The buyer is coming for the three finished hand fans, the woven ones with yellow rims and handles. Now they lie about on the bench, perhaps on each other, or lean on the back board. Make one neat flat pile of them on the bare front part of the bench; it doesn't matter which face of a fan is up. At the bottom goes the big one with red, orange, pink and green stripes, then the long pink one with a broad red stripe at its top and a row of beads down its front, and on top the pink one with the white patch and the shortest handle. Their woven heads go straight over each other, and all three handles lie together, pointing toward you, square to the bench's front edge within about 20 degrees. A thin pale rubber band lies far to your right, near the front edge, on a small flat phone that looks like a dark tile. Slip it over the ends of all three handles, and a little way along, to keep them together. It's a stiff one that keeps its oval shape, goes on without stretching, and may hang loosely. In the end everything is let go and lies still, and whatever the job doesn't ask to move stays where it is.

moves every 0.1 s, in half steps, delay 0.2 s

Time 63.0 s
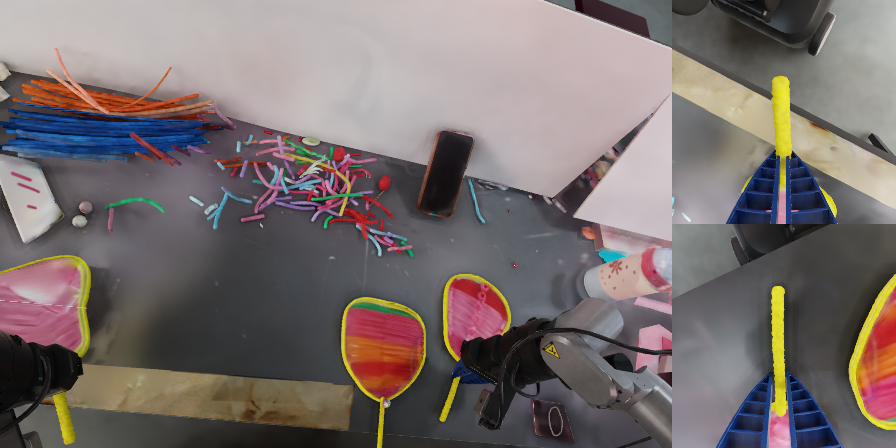C562 R631715271491599488411497545012e666616227 L467701261526597498410523464005e434589216

hold
Re505490510
R498490500e511482511
R500480500
R502462500
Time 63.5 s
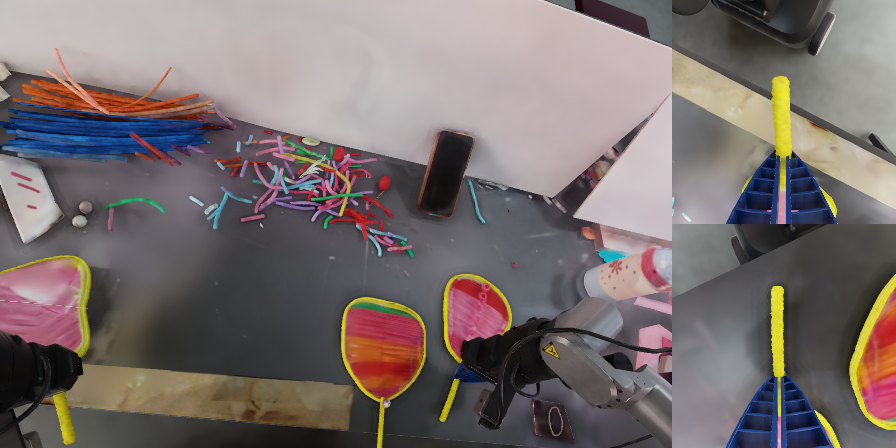C562 R630715271491599488411498545002e667615227 L467701261526597498410523464005e434589216

R502446500
R479446494500494500498
R456456481500486502498e512470523
R438478475500480504498e502482528
R439494469498478502498
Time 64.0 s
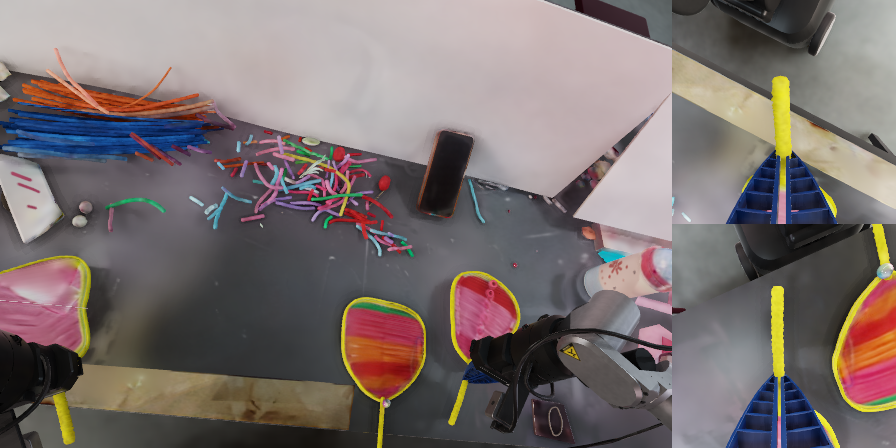C562 R627705269491599487410497543002e669611228 L467701261526597498410523464005e434589216

R435502467498480502498
R433502467498480502498
R433502465498480502498e481508536
R439502469498482502498e483502541
R464502481498486502498
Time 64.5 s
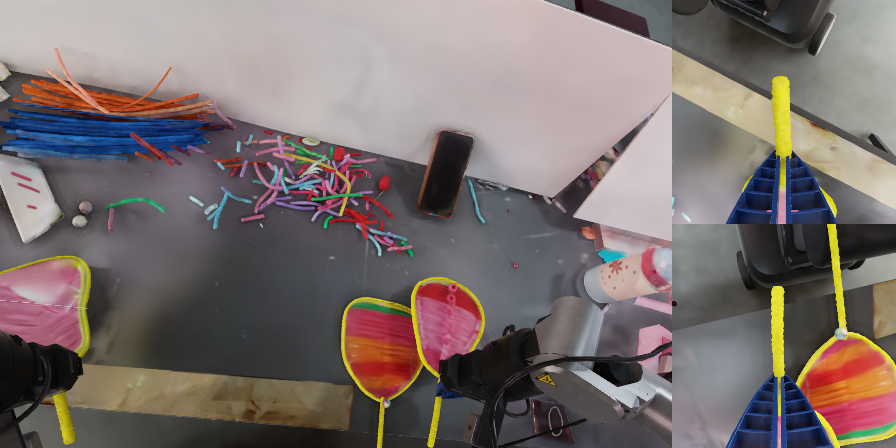C562 R611703262492598484404496526002e667612233 L467701261526597498410523464005e434589216

R471500484498490502498
R471502484500490500498
R469502484500490500498e487492535
R475500486498492500498e491484539
R485500491500492500498
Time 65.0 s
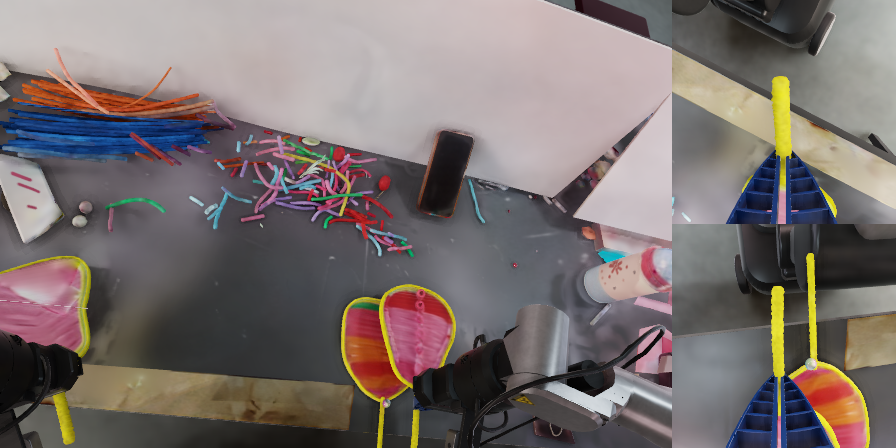C562 R601704257492598483401495515002e663614239 L467701261526597498410523464005e434589216

R487500491
R489500491500496500498e496488522
R491502493e494484529
R494500494498496500499
R494500494
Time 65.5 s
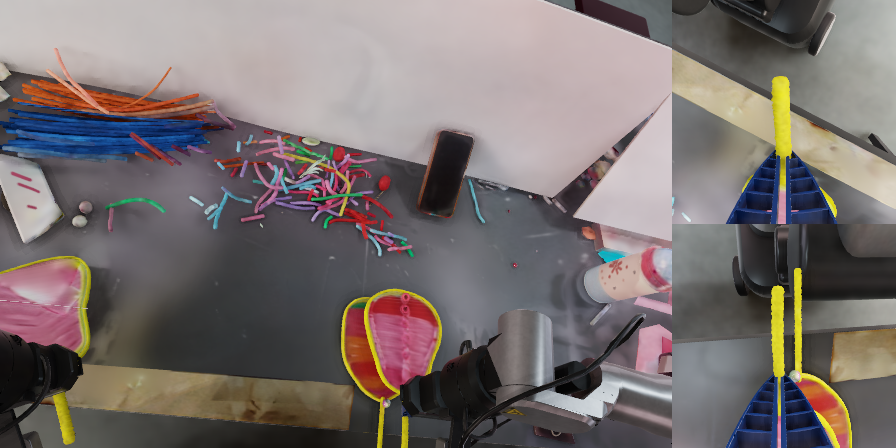C562 R597704255492598482401494511002e661612245 L467701261526597498410523464005e434589216

R492502495500498500499
R496502494e496486520
R500500496e499484518
R506500500
R504500498
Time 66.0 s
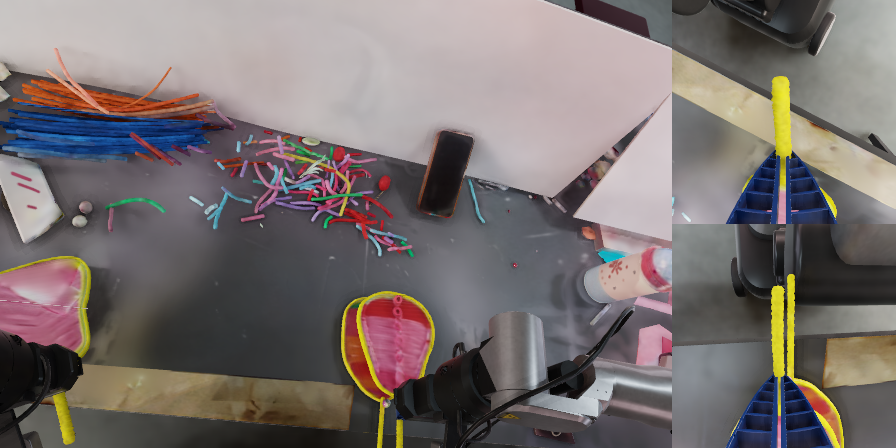C562 R594704254492598482401494509002e659611249 L467701261526597498410523464005e434589216

R504500498
R504500498
hold
hold
hold
hold
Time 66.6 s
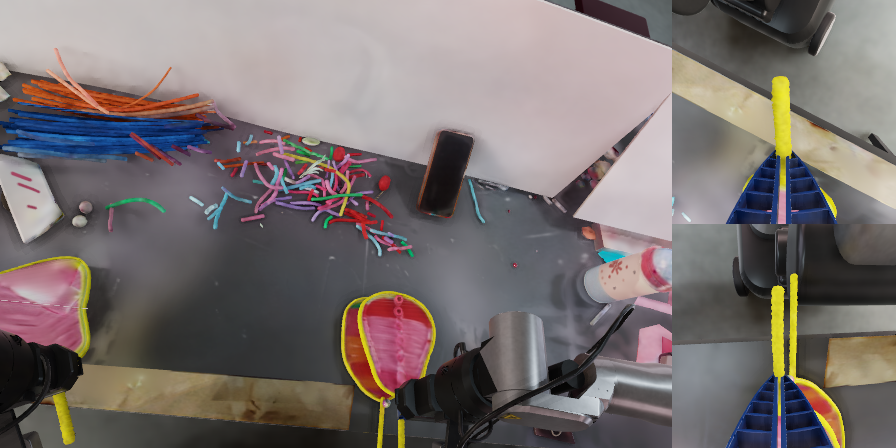C562 R595704253493598482401494508002e659611250 L467701261526597498410523464005e434589216

R494504500 L512500501
R486510501500498498499 L524498502500502500497
R474518502502498496499 L551496506500508498497
R466524505504498496499e458516531 L569496511502510498497
R476516502e468502531 L553496510502506498497
R490514503 L551496508500506496497
R498518502 L563496509500508498497
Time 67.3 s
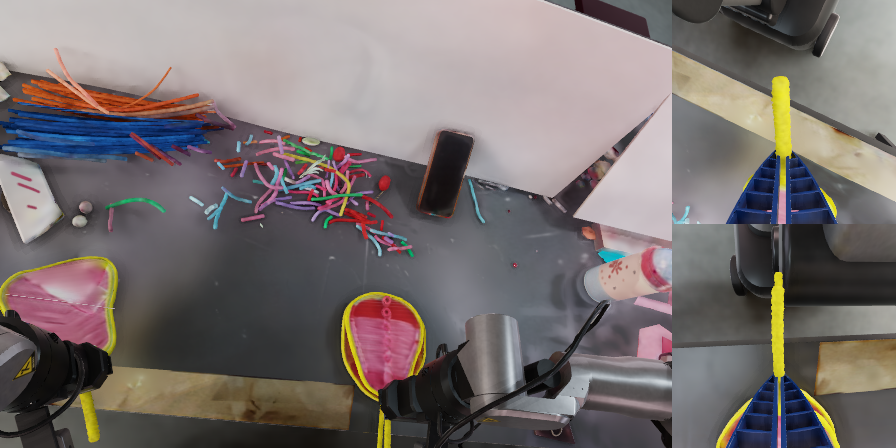C562 R590707253495598482400496508002e654613253 L475700262525597497408523467005e435592217

R498516500 L555494510502506498497
R500508500e493494513 L555494510502508498497
Re493488517 L563496509500508498497
L555494512502506496497
R500500502500500498521 L553494510502508498497
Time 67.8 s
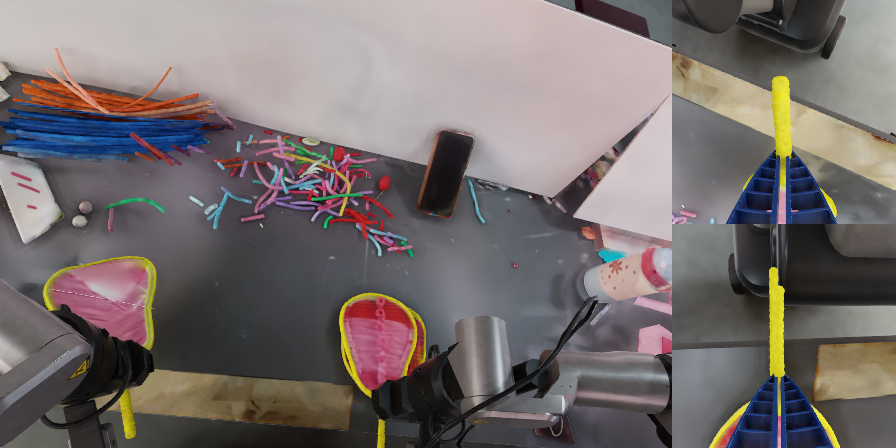C562 R589710254495598483400496508002e652613256 L487700263526597495407523471005e436599220

R500502500500500498520 L565496507500508498497
R498500500500500500513 L557496507502506496497
L555496506502508498497
Re497488512 L564498503500508498497
Re497488514 L557496505500506496497
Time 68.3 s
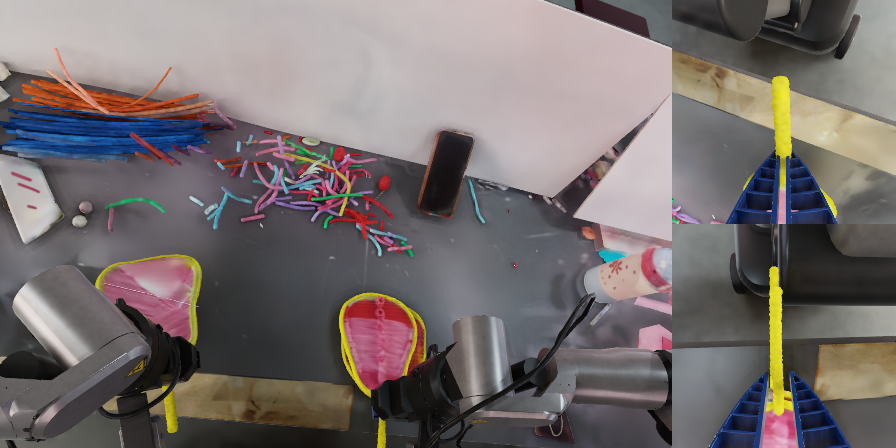C562 R589710254496598483400497507021e651612257 L502699265527596494406525478005e441609225

R502490502 L552496504500506498497
R500482502 L564498503502508498497
R498484506 L556496502502508498497
R503472508 L554498500500508498497e521518540
R507454507 L566500499500508498497e528520550
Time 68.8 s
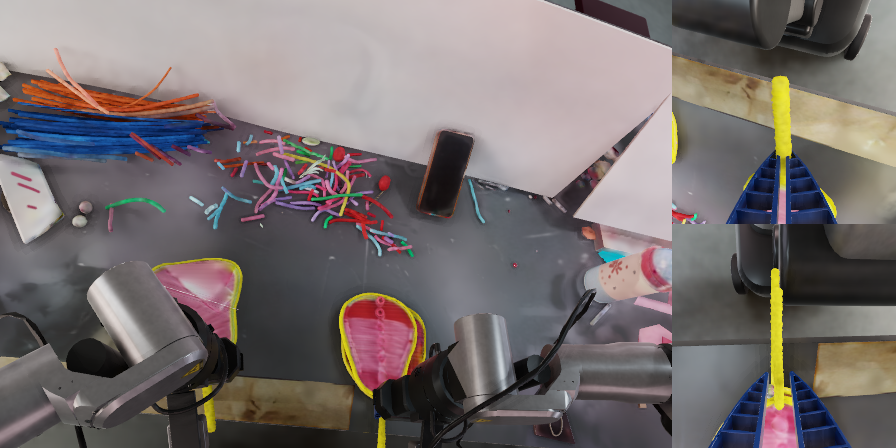C562 R589708254496598483400497507021e652610259 L517698265528596492405526483005e447619231

R505464510 L552498500502508498497
R517474507498512502500e522462504 L552498498500508498497
R534476501496522502500e539454491 L564500497500508498497
R533484505498516500500 L554498500502506498497e526508546
R538492497496522502506 L550500498500506500497e524502552
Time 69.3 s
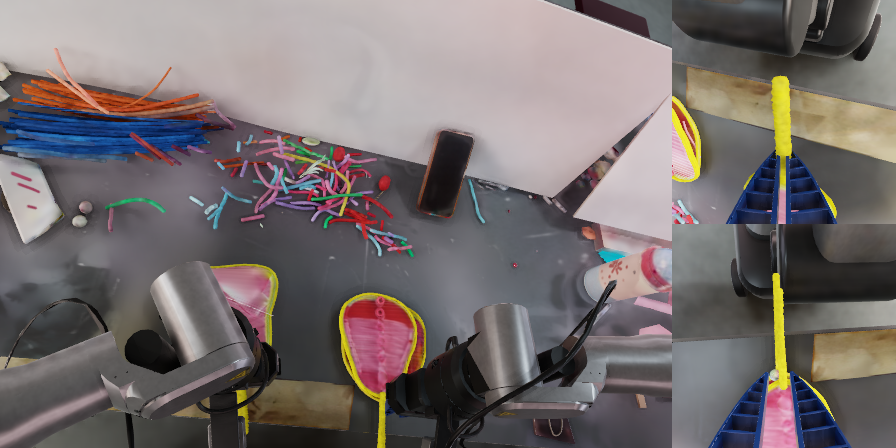C562 R592700255494598482401496513021e656604259 L530698265529595490404527489005e454624239

R550494496494532504506 L560502497500510500497
R546496494494524502500 L552500498500508498497
R542496497496524502500 L550502494500506498497
R552496496494532504500 L561504491500506500497e542506549
R546498496494524502500 L554500492500506498497e532494552
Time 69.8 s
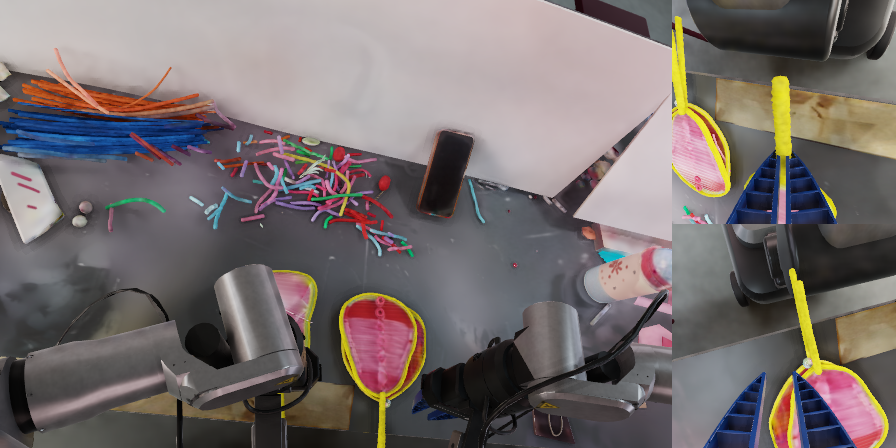C562 R603698255488597480406495533026e666596251 L544699264529595488404528494005e463629248

R546498498496526502506 L548502494502508498497
R550496498494532504506 L559504489500508500497
R546498498496524500500 L551502488500506498497e541502535
R544498500496526500500 L551502490502506498497e539494539
R552496496494534504500 L557506487502510500497
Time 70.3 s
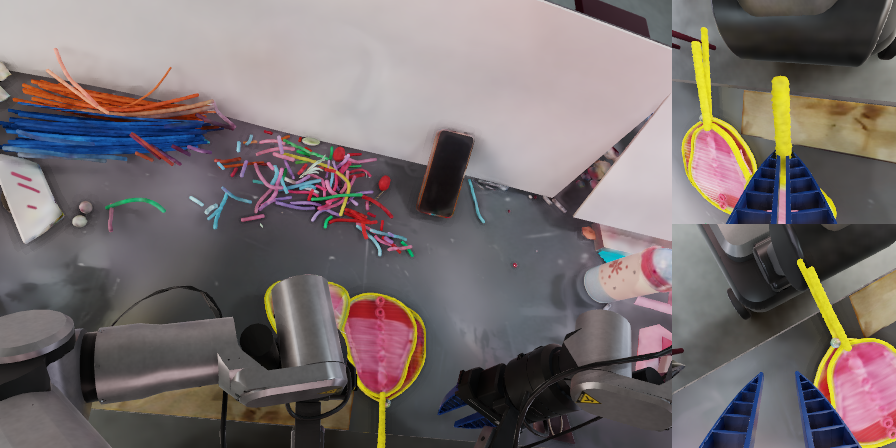C562 R615697253480596479416495554032e674588241 L558700261530594486405530499005e474631256

R548498500496526502500 L549502488500508498497
R542500501496524500507 L543504491500506500497
R540498501496526502507 L547506490e549494530
R546500500496524502500 L551502488500506498497e547490532
R526500502498516502500 L526502496502506500497
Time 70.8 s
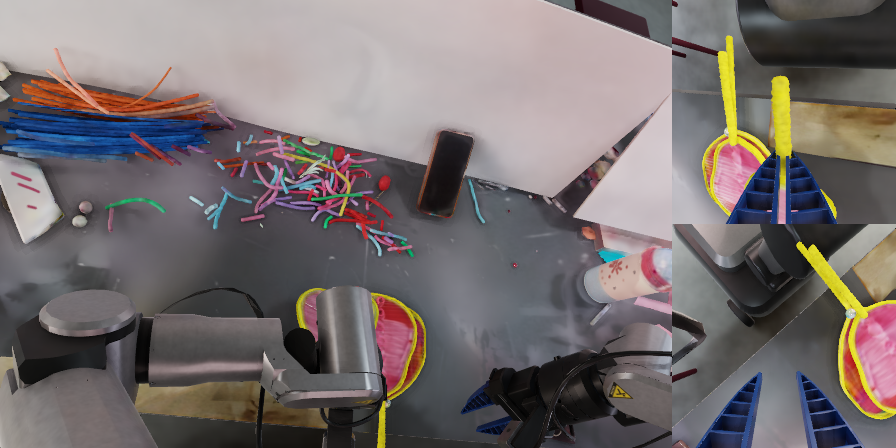C562 R624697252473594480429495570035e678582235 L568701258529594484405530503005e483632262

R518500503500514500500 L522502494
R514500503500514502500 L524502494500504500497
R516500503500514502500 L526500494e526486522
R514500505500512502500 L520502496e522484524
R510500503500510502500 L516502499
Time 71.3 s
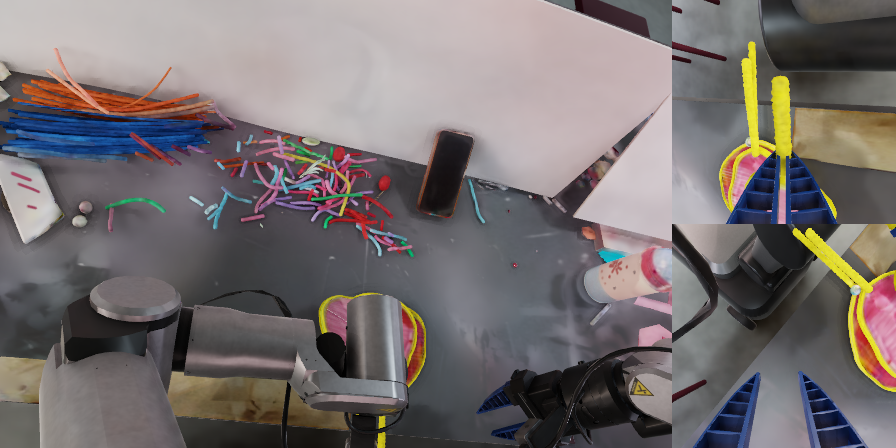C562 R632697251469593482441496580038e679578230 L578702256529594483405531506005e492631266

R508500505500508500500 L514500497
R508500503500508500500 L512500497500502500497
R506500504500508502500 L510500497
R508500503500506502500 L512500497500504500497e513486515
R506500506500506500500 L512500497e513484517
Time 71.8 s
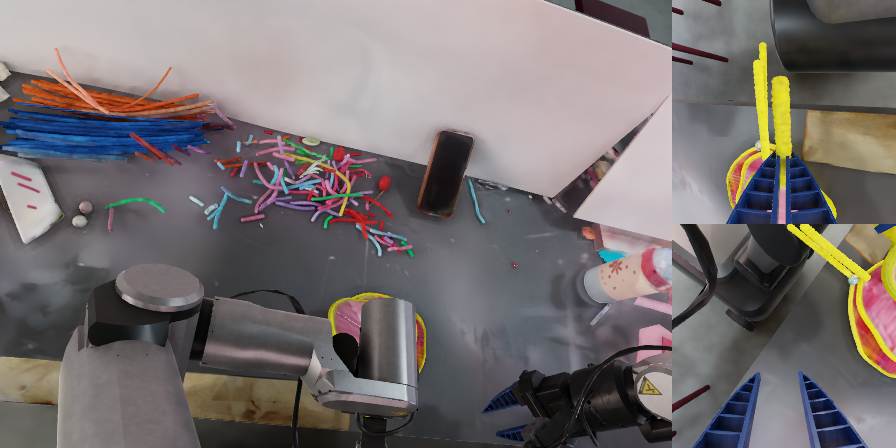C562 R634697251467593483446496584038e680577229 L581702255529594483405531507004e495629268

R504500506 L506500502
R500500506
R500500506
R498500506
R498500506
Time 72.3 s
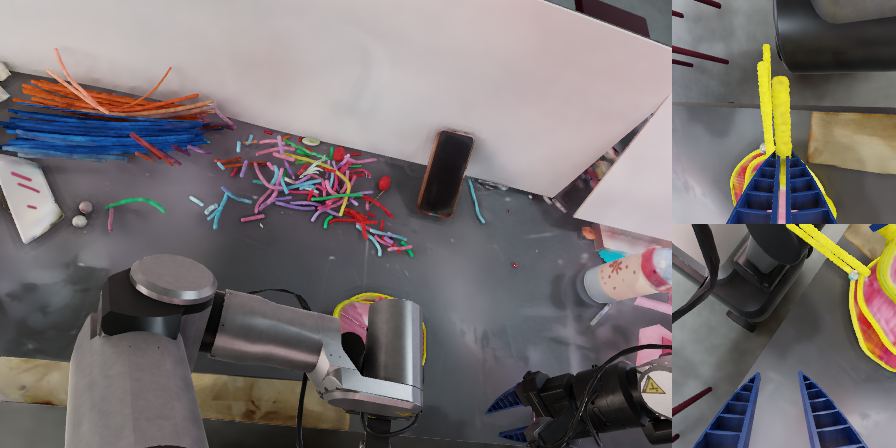C562 R636697251466592483448496585038e680576228 L583702255529594482405531509004e498628271

hold
hold
hold
R504498500500508502500 L506502502500500498497
R508498499500514504500 L510504503
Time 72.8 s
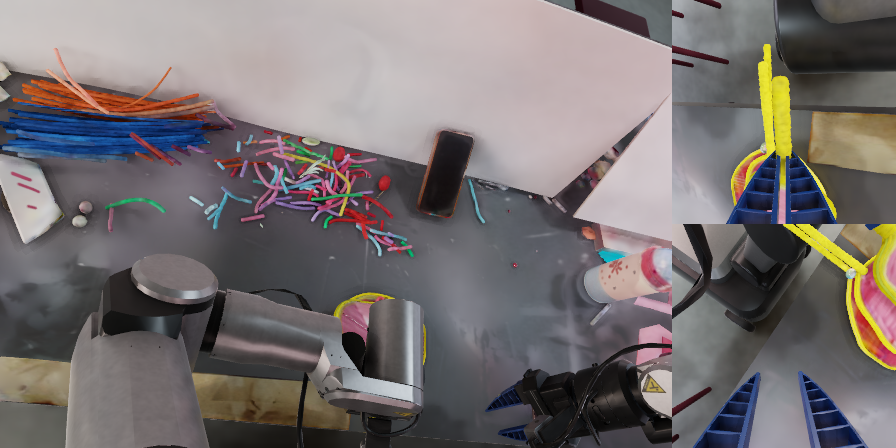C562 R636697252466593484449495586038e680576228 L583702255529594482405531509004e498628271

R522498496498524504500 L522508502502500496497
R528496498498532506500 L534508503503500492497
R534494497498536506500 L534512503501500492497
R534496497498536506500 L530516504502500494497
R536496497498536506500 L518520501
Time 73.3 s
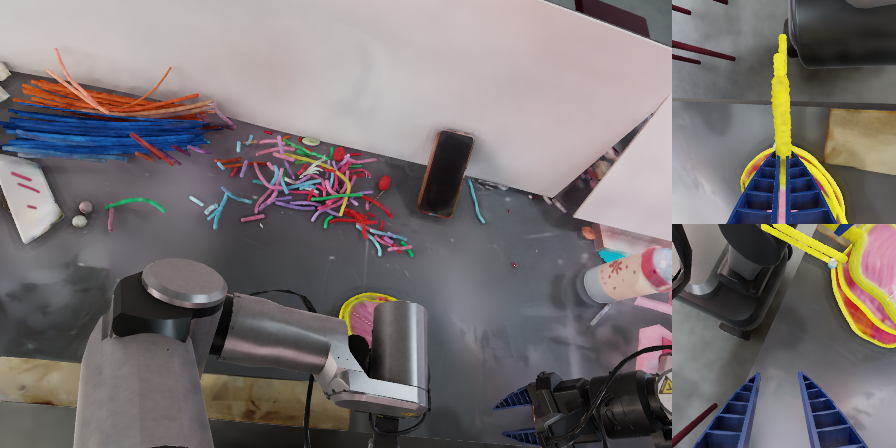C562 R639696252458590491467494594038e680574225 L589703256533593484407535509004e500629270

R536496497498538506500 L506520498
R536498495498538506500 L498514498
R534500495498536506500 L498504498
R534500495498536506500 L500502498500500500521
R534500495498536506500 L500502498500500500521e503492508
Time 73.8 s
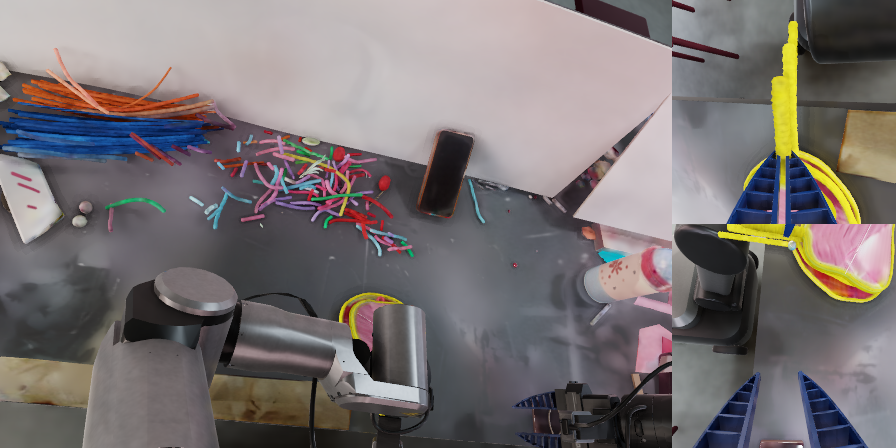C562 R646694252451587506502494600038e681571219 L592707256535592485407537509004e503630268

R536502493500536506500 L500502498500500500515e503492510
R534502493502538506500 L496500502
R531504491502538506500 L496494502
R531504491502536506500 L496488502
R529506492503536508500 L492478503
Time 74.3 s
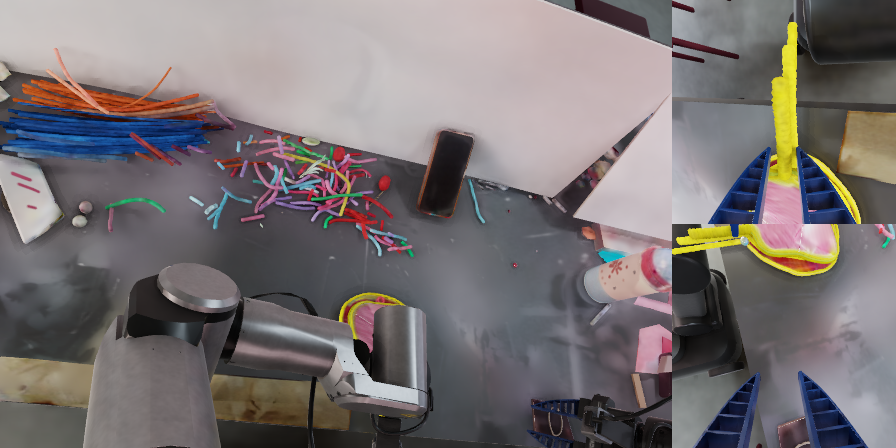C562 R654694252450583525536493593038e681571214 L592707256535592485407537509024e503629269

R529506492503536508500 L490472505
R530508494503536508500 L485466509
R528508494505536508500e497518464 L479464512
R528510494504536506500e497520460 L467464515
R530510494504538506500 L461466515
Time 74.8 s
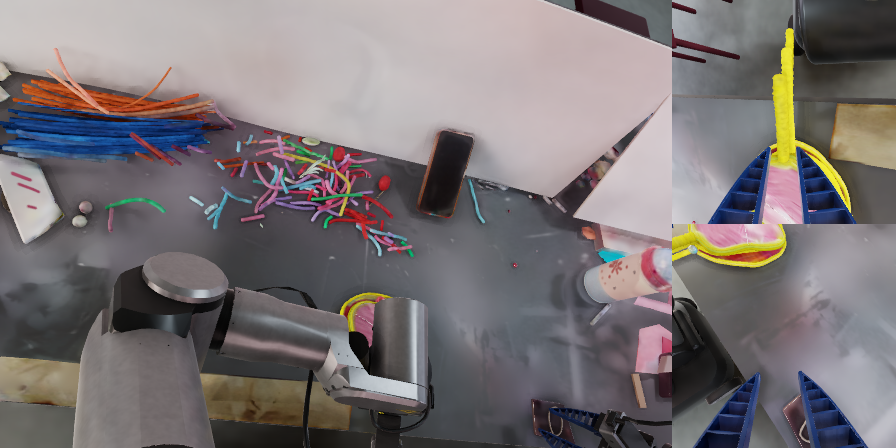C562 R662696251456579544565494575038e681573209 L589701257535592484407537509024e499627271

R528510496506536506500 L447474520
R526510496506534504500 L440478523
R516506497504522502500 L457486515
R516506497504522502500 L459488511
R522510500508530503500 L445484514
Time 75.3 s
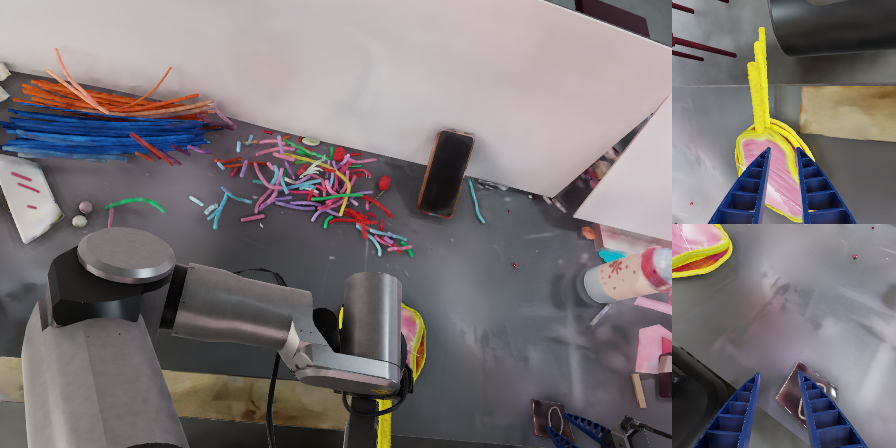C562 R669698251470574560586494551038e680578200 L576694262535593485407536509024e487621274

R514508497506522502500 L455490516
R518508497504522502500 L457488513
R524510502506530504500 L445484514
R516510499506522502500 L455488516
R516508499506520502500e483520465 L461488511
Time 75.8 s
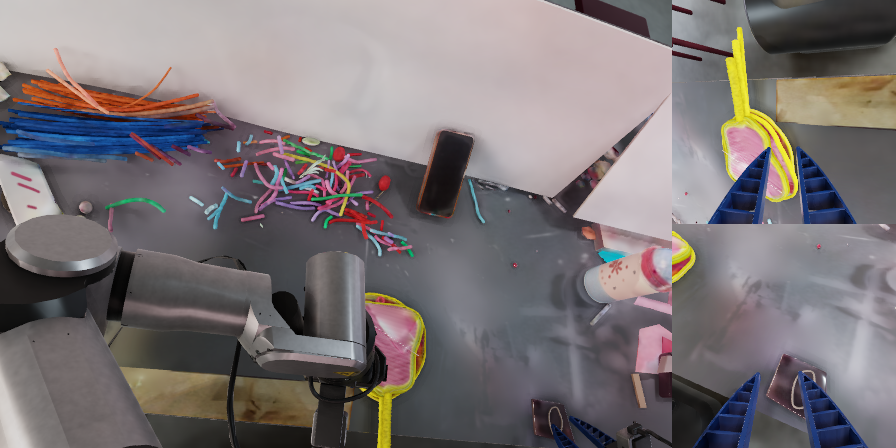C562 R674700250483571569595494530038e678582193 L564691266535592485407537510024e475616273

R520506500506524502500 L459486511
R520508498504524500500 L457490513e461482485
R510504499502512500500 L478492506e479494490
R506502502504510502500 L480494504
R510502501504512502500 L478492506
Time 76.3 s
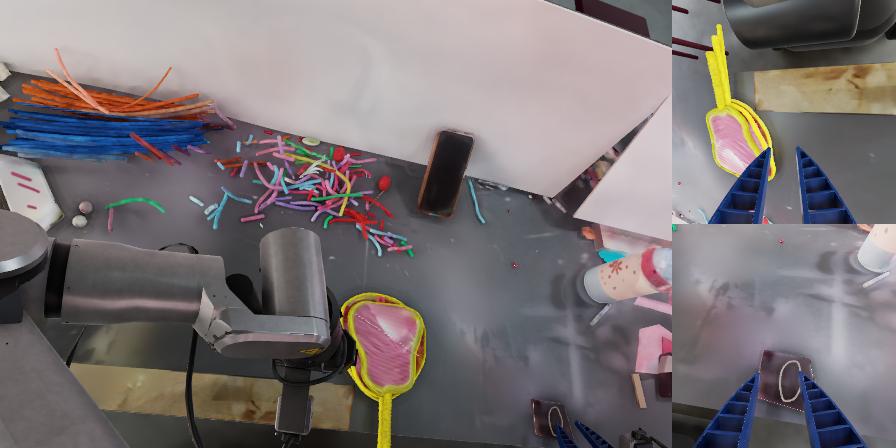C562 R678703250496568573599493511038e674587186 L554688270535593485407537510024e465611271

R510504501504512500500 L479494508
R510502501502508500500 L486494503
R506502500502508500500 L488494501
R508500501502506500500 L490496501
R504500502502506502500 L492496503
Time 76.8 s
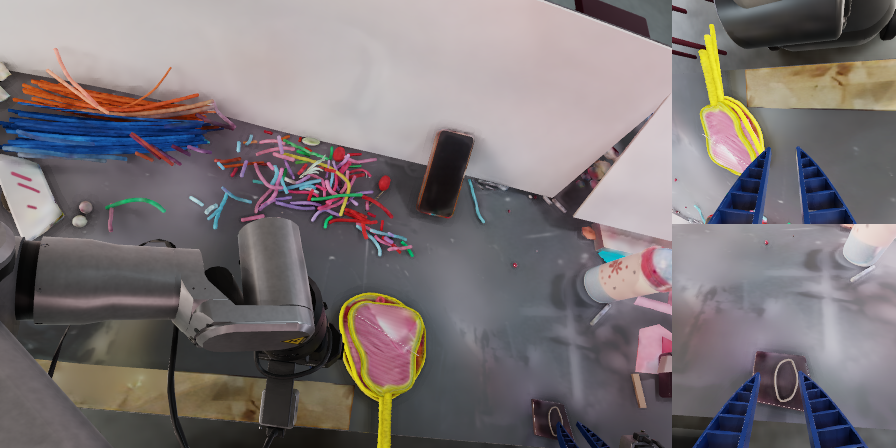C562 R680704250503566575600494501038e672590183 L548687271535593485407536510024e461608269

R506500502 L494496500
R504500502502504500500 L492496501
R504500502502506500500 L492496501
L496498500
hold
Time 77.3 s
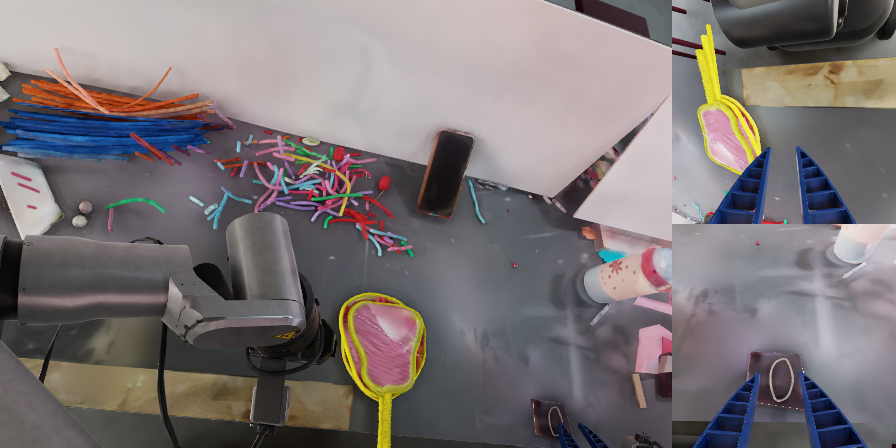C562 R681704250505565575600495497038e671591182 L546686272535593485407536510024e459606268

L504498498
L504498498
hold
hold
hold
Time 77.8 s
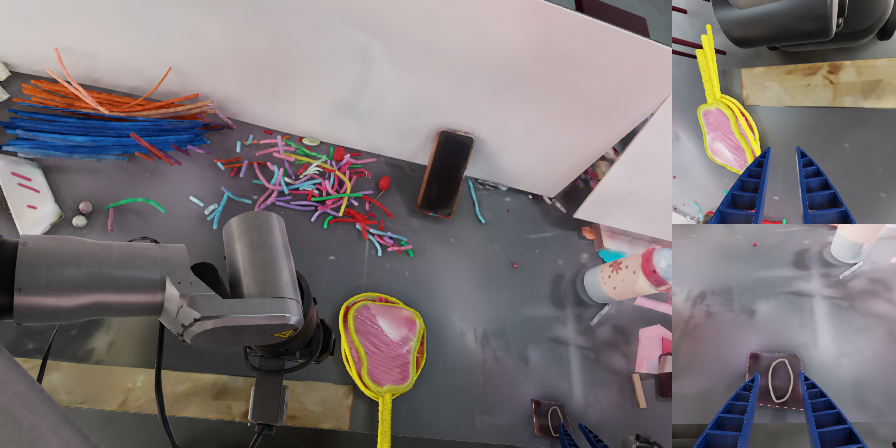C562 R682704250507565576600495495038e671592181 L545686272535592485407537509024e458606268

hold
R500506502
R500512506
R499528510500496500500
R499538514
R501536512502498498500
R499528508
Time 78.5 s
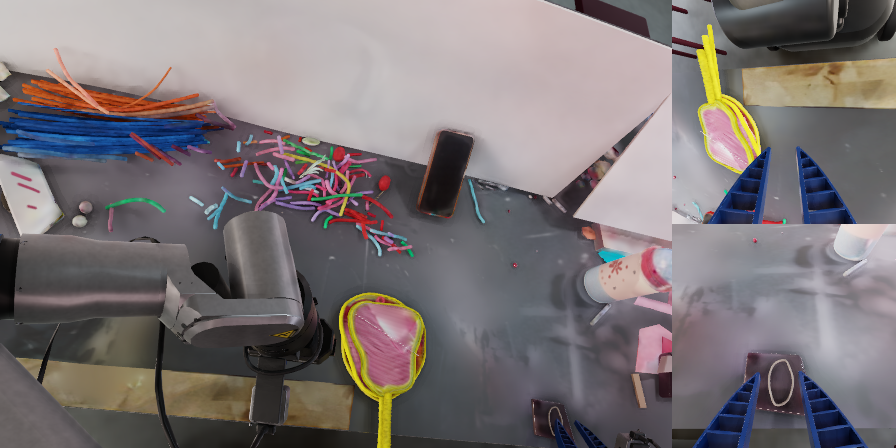C562 R682708251506565576600495496038e670595182 L545686272535592485407537509024e458606268

R498524502
R498520502
R498512500500498500462
R498506500500498502462
R500504496498500500476
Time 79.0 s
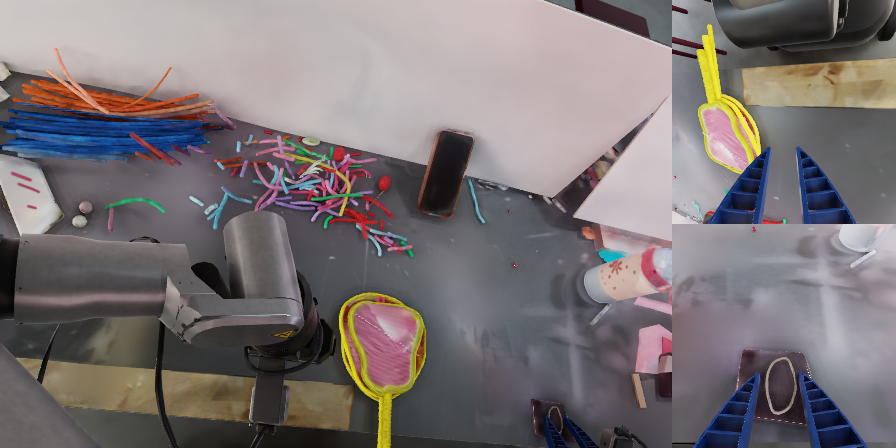C562 R682714253506564577600494497031e668602184 L545686272535592485407537509024e458606268

R500504494498500500481
R500504494498500500481
R500504494498500500481
R500494494
R500484494
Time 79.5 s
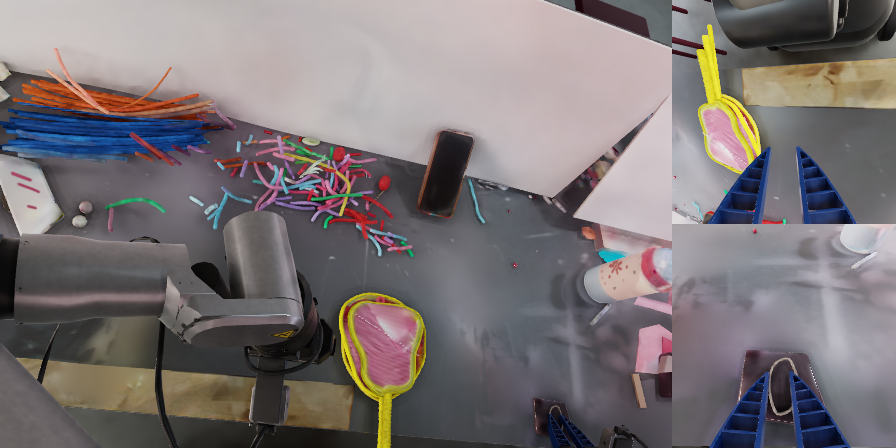C562 R682714253506564577600494497020e669602185 L545686272535592485407537509024e458606268

R492464499498498502490
R485450507498498502490
R458460507487498511490e511444483
R434474505476498520490e511446491
R459480509485498513490
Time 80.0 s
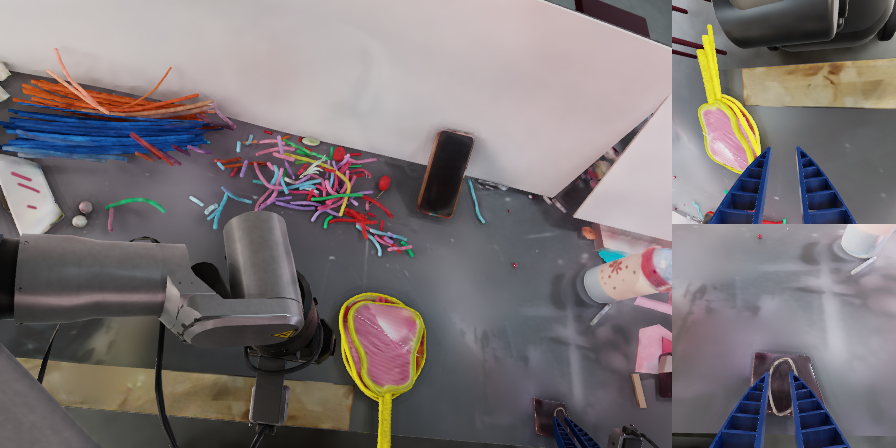C562 R679708252503568573600497498020e671595183 L545686272535592485407537509024e458606268

R457484511487496513490
R440488505479498518490
R451484512487496513490e493494485
R453484512487498513490
R441488509477498516490
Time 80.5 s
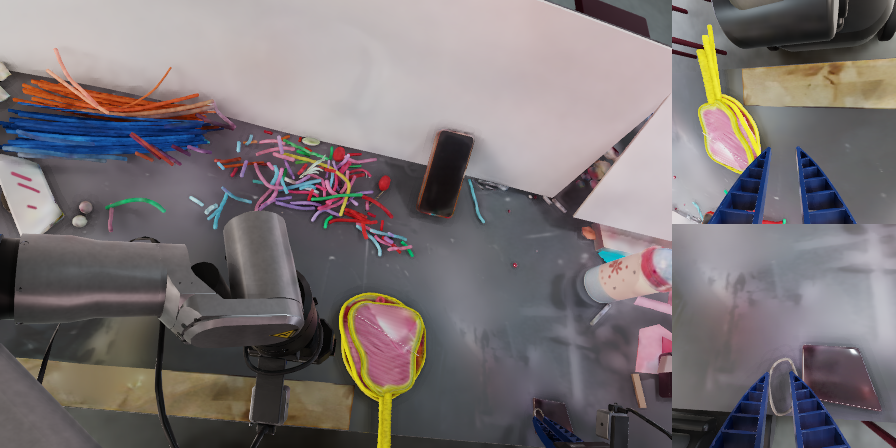C562 R664705252491580559599512499020e672587182 L545686272535592485407537509024e458606268

R453484516487498513490e489514487
R453484514487498513490
R438488503478498520490
R455486512487496513490e516498529
R456492504485496511490
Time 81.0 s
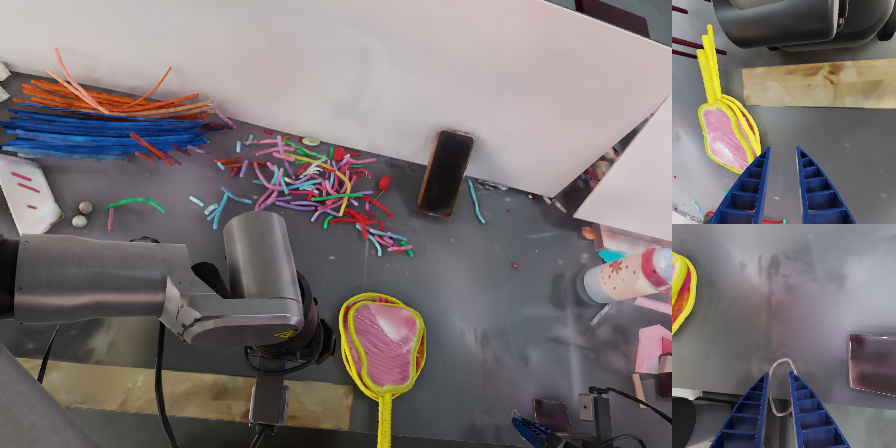C562 R651703251478588543597525497020e670589179 L545686272535592485407537509024e458606268

R437496487477496518490
R454494500487496513490
R457498493486498499490
R444500478477498490490
R436494483481494493490
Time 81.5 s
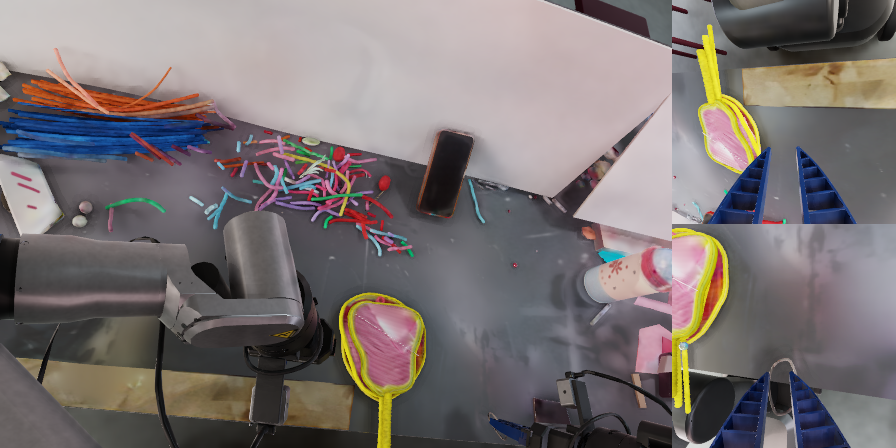C562 R639702250468591528594534494020e673590186 L545686272535592485407537509024e458606268

R438498483482496495490
R439504471479496492490
R440502475481496493490
R438502473482496495490
R439504469479496494490
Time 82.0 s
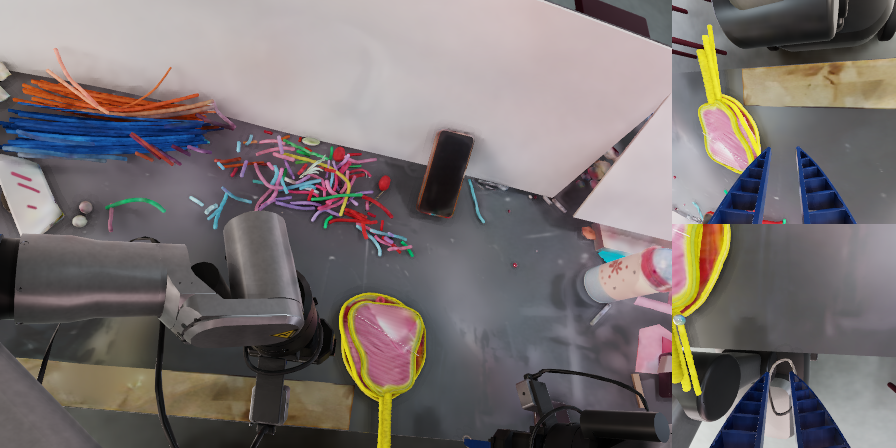C562 R625703241477597507597524490020e671601189 L545686272535592485407537509024e458606268

R439504469479496494490e479558538
R439504471479496494490
R439504467479496494490
R441504471481496493490
R440508473479496494490
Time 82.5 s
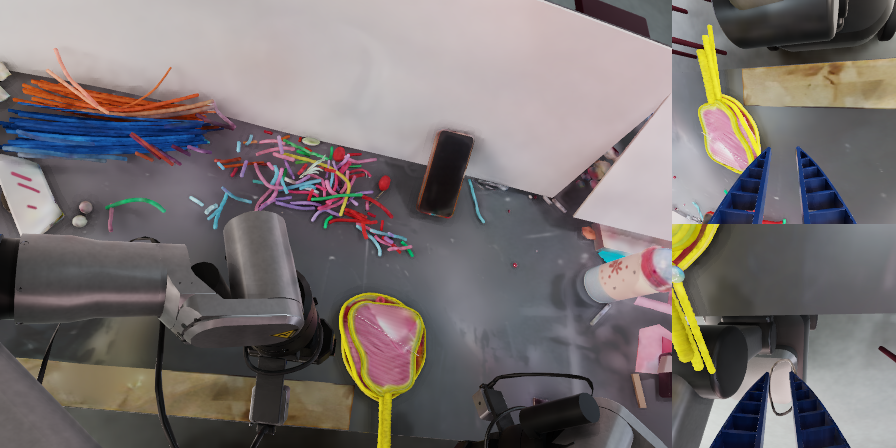C562 R612705231484598486598514488020e665616197 L545686272535592485407537509024e458606268

R438510475477496494490
R442508481481496493490
R451508494488498495490e471530563
R458508501490498497490e483518566
R471510508494496496490
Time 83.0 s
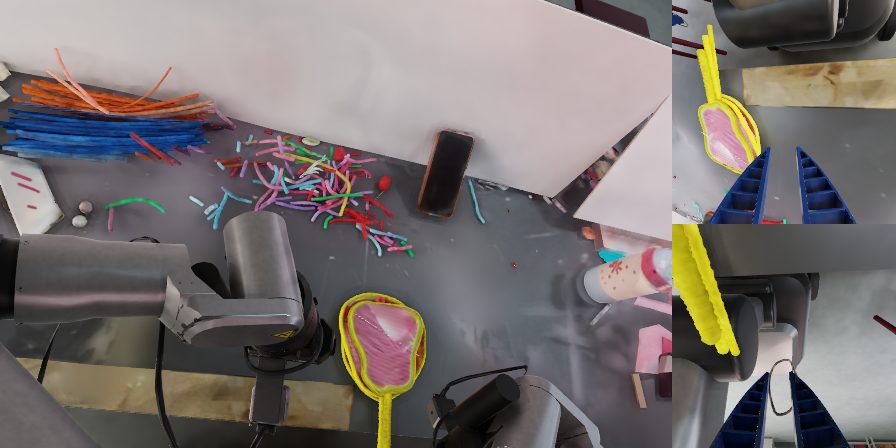C562 R599706223491594468599505488020e653630206 L545686272535592485407537509024e458606268

R472508506496498498490
R476504504496500498490e491504543
R482504503496500498490e500496548
R491506507
R490504505498500498490
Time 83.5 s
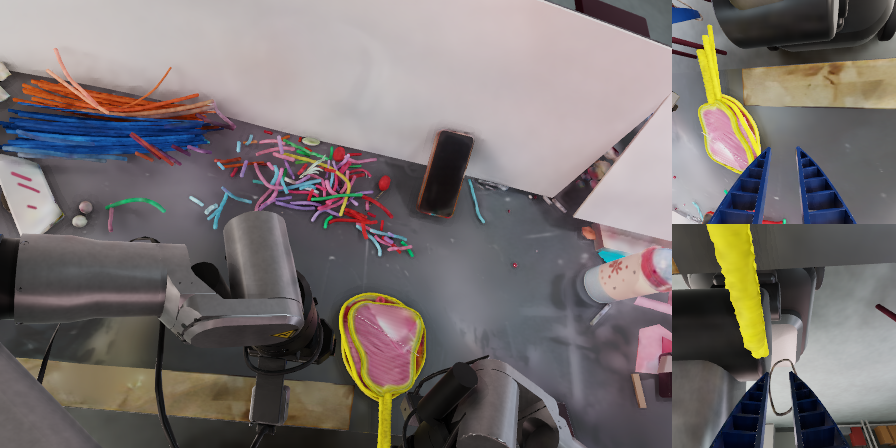C562 R590708223494592461599502489020e648634218 L545686272535592485407537509024e458606268

R486502503e497496532
R486502503498500500490e501492538
R492504505
R494504504
R494502502e499496518
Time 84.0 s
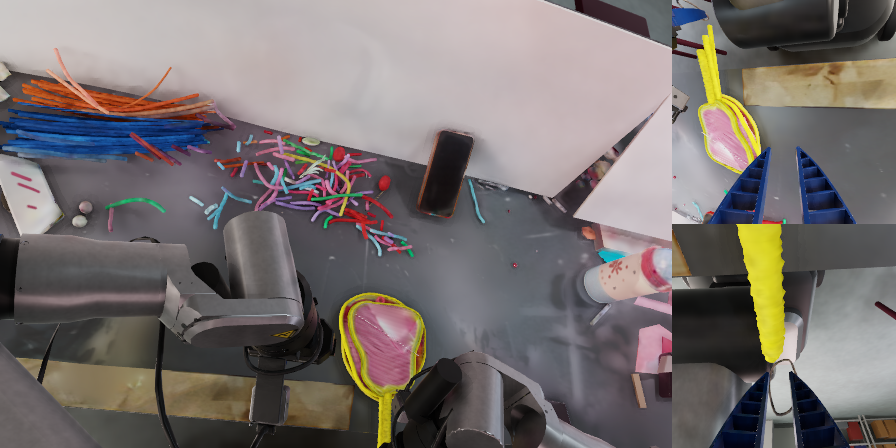C562 R588709223495591458599500489020e648633226 L545686272535592485407537509024e458606268

R498500504e501494518
R502500504
hold
hold
hold
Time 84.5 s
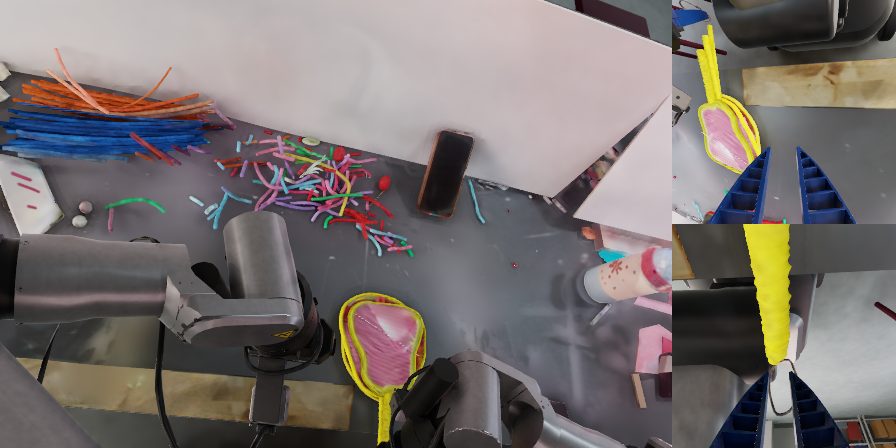C562 R587709224495591458599500489020e648632228 L545686272535592485407537509024e458606268

R498502504
R500506504
R501508510
R501508516e501492532
R502504526e501488540
R509502533
R505500532
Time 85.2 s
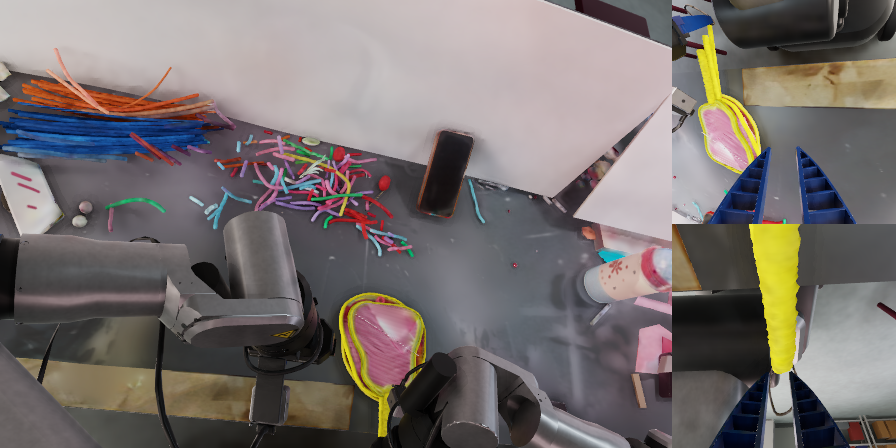C562 R587710226495591458599501489020e648631231 L545686272535592485407537509024e458606268

R503498532
R503496532e497488532
R503496532e499486534
R507498532
R506498530
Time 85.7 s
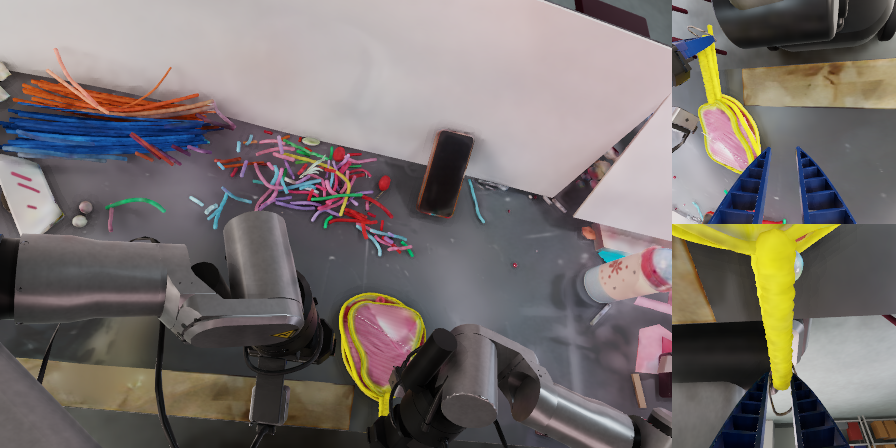C562 R588710233495591458599501489020e648629237 L545686272535592485407537509024e458606268

R504498530
R503500532
R500502530e492490529
R500502530e492488529
R506502530
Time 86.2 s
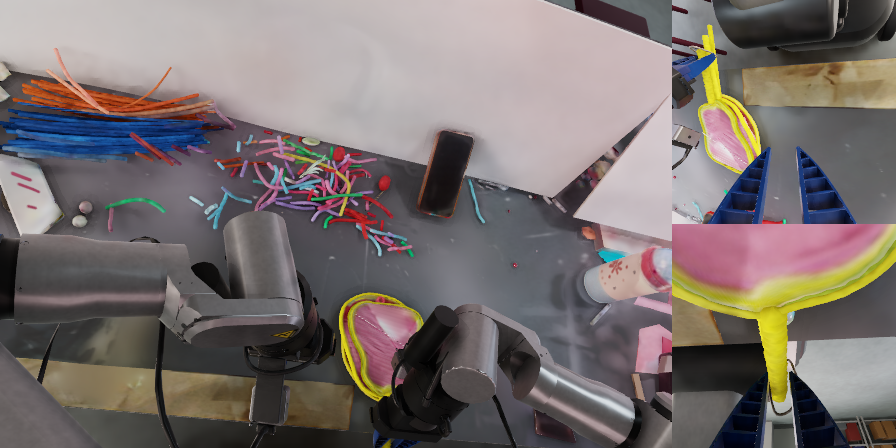C562 R589710240495591458599501489020e647627242 L545686272535592485407537509024e458606268

R504502530
R499502518498500500523
R499502508500500500523
R500500502500500500518
hold
